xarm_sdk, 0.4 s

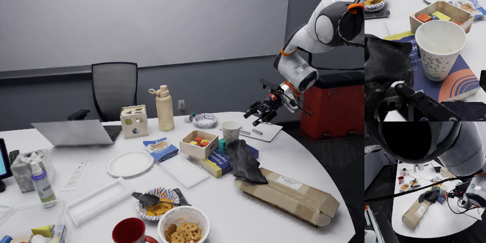R 661 -174 160, 33 78 -53, 92 -39 0, 87. Camera 14 595 618, 77 -49 -41, -57 -82 -8
arm.set_servo_cartesian([660.9, -173.8, 159.7, -179.6, -57.9, 66.6])
arm.set_gripper_position(850)

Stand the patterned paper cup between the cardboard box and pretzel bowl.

arm.set_servo_cartesian([673.9, -141.1, 139.3, -179.5, -58.0, 66.4])
